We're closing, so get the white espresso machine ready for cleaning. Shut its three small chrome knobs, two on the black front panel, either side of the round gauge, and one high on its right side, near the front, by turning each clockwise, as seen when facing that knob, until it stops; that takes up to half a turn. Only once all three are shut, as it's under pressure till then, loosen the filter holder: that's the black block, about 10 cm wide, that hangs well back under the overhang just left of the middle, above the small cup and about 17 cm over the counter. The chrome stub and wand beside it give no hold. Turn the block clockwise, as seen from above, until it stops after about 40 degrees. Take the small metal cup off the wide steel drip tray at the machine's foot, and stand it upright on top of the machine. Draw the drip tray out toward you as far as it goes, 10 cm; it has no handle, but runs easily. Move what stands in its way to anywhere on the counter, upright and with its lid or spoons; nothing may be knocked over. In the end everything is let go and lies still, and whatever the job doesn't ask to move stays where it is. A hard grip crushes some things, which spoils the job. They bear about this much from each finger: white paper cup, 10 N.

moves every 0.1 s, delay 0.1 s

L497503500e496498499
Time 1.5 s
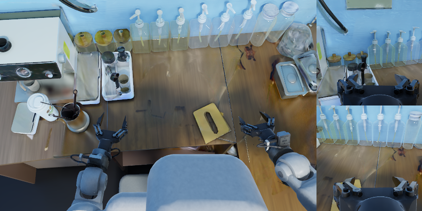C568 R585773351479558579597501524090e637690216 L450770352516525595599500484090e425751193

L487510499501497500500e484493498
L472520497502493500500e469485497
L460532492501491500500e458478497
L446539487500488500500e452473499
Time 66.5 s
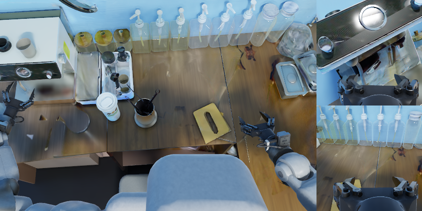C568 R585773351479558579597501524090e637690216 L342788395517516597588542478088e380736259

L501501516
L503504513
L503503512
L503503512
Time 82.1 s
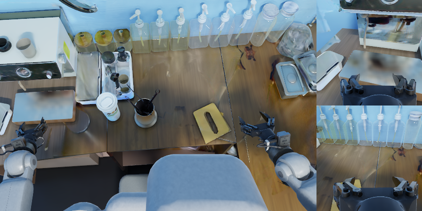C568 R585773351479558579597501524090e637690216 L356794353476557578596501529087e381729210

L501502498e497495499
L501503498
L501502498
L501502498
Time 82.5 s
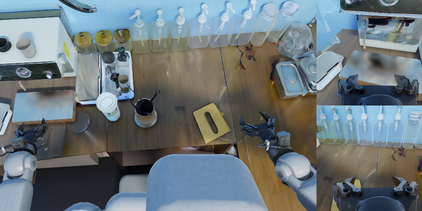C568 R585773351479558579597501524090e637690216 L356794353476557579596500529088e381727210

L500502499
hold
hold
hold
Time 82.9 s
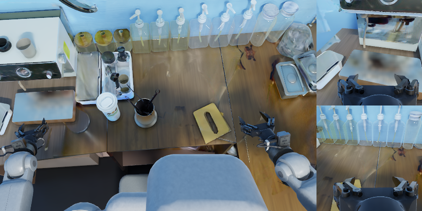C568 R585773351479558579597501524090e637690216 L356795353476557578596501529088e381727209

hold
hold
hold
hold
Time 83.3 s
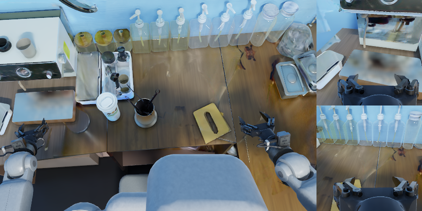C568 R585773351479558579597501524090e637690216 L356795353476557578596501529088e381727209

hold
hold
hold
hold
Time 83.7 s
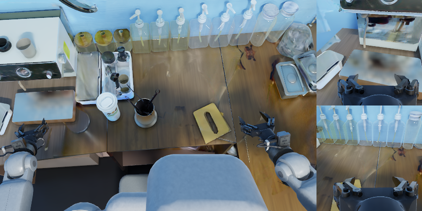C568 R585773351479558579597501524090e637690216 L356795353476557578596501529088e381727209

done
